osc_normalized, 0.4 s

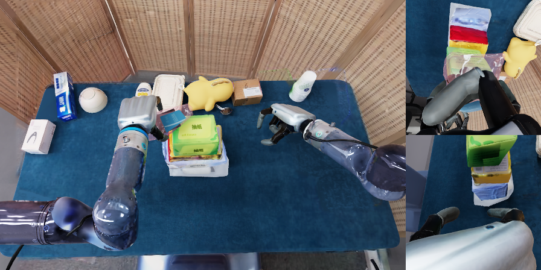R 476 -189 273, -22 60 -77, 97 8 -21, 43, tips 1 91 123, -5 128 145, -20 74 102, -28 70 78, -43 71 65. L 483 92 325, 15 -48 -86, 97 25 3, 71, tips 5 80 133, 17 145 145, 28 80 100, 37 74 77, 49 74 66. Camera 229 -12 854, 39 -1 -92, 0 -100 1

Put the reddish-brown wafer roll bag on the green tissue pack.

[0.000, 0.000, 0.000, 0.000, 0.000, 0.000, 0.19, 0.000, 0.000, 0.000, 0.000, 0.000, 0.000, 0.000, 0.000, 0.000, 0.000, 0.000, 0.000, 0.000, 0.000, 0.000, 0.008, -0.370, -0.062, 0.008, 0.097, -0.176, 0.49, 0.000, 0.000, 0.000, 0.000, 0.000, 0.000, 0.000, 0.000, 0.000, 0.000, 0.000, 0.000, 0.000, 0.000, 0.000]
